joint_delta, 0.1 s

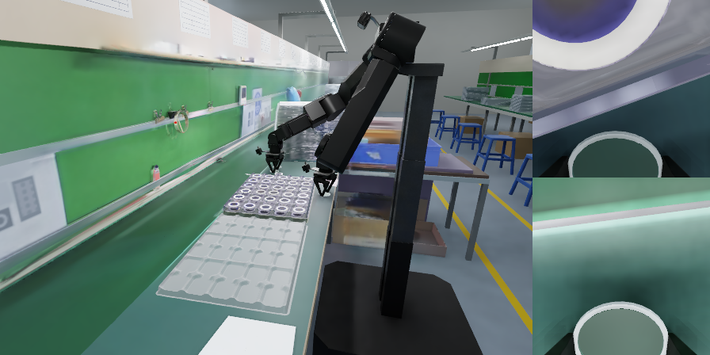R joints -41 27 64 -52 -69 -28 60, 477 -274 12, 1 0 -100, -13 -99 0, 45. L joints 24 -11 -93 93 46 68 -66, 199 -6 12, 1 -1 -100, -34 -94 0, 45. Camera 113 1248 472, 25 -92 -31, -97 -26 0

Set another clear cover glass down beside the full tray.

R500496501498501497499496 L500500500500500500500497
